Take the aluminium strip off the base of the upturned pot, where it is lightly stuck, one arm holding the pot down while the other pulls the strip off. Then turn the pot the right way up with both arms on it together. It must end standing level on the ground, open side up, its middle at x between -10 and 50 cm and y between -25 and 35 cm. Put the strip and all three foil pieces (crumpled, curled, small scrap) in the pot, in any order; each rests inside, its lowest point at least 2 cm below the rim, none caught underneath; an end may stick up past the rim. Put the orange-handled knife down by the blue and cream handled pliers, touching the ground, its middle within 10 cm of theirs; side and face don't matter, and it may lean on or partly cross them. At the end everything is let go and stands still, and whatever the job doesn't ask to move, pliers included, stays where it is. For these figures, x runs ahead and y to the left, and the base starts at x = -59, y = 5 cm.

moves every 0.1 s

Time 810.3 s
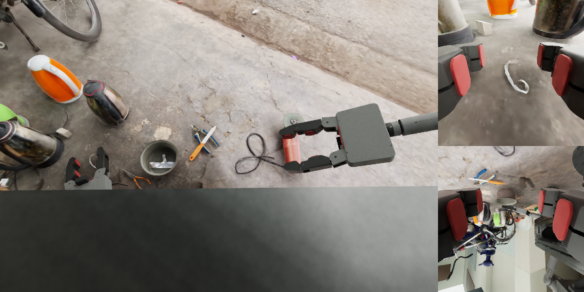C566 R562671323415553500500500400106e669575266 L350726336461534586591503540106e383627213 E500565

L502500489500498500500
L503500486500497500500
L503500485500497500500
L502500487500497500500
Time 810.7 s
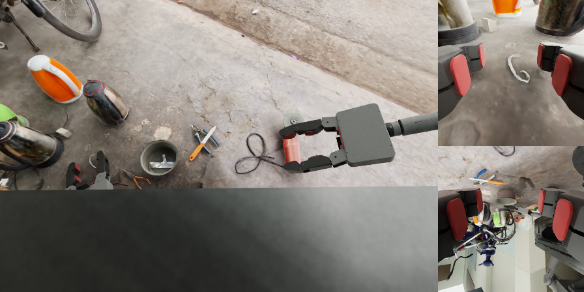C566 R562671323415553500500500400106e669575266 L351727330458534584590503544106e385627211 E500565

L502500487
L503501487
L502501488
L502501490
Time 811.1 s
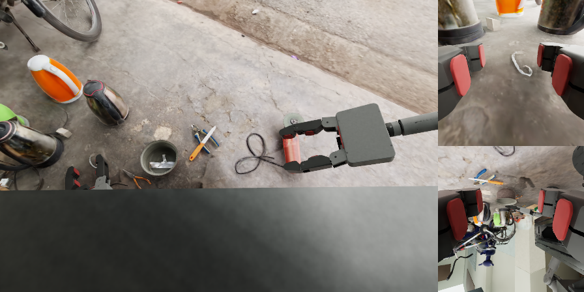C566 R562671323415553500500500400106e669575266 L351726326456534583589504545106e387626208 E500565

L502501490
L502501491
L501501493
L501502496
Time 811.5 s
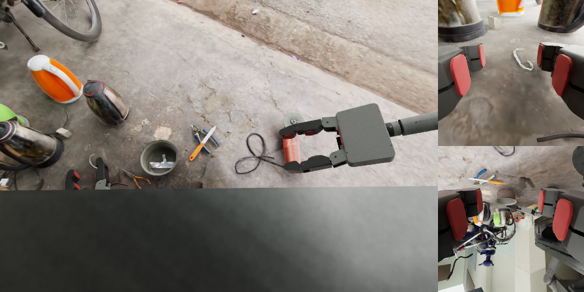C566 R562671323415553500500500400106e669575266 L352727323456534583589504545106e387626207 E500565

L500503499
L498502499
L496501498
L496500498
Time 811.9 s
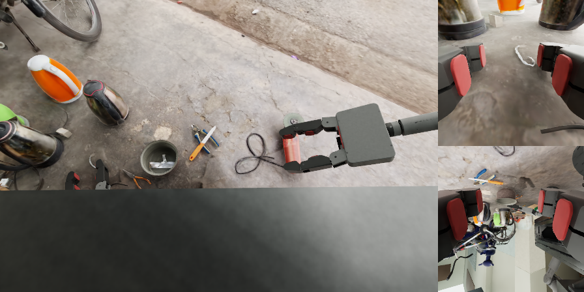C566 R562671323415553500500500400106e669575266 L352728321457534583589504545106e387626207 E500565

L497500498
L497501497
L497501498
L497500498
